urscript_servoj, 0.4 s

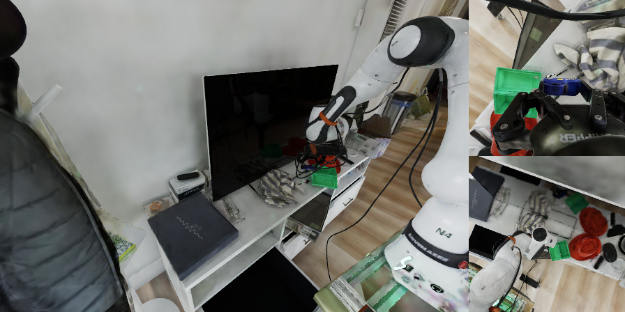R joints -18 28 4 -127 -11 157 34, 525 -137 635, -1 -4 -100, 61 79 -4, 67. Camera -28 632 1222, 75 -41 -52, -47 -88 2
servoj([-0.3205, 0.4900, 0.0683, -2.2222, -0.1946, 2.7364, 0.5890])
rq_move(58)

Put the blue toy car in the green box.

servoj([-0.4585, 0.5512, 0.0831, -2.1131, -0.1133, 2.6813, 0.4797])
rq_move(173)
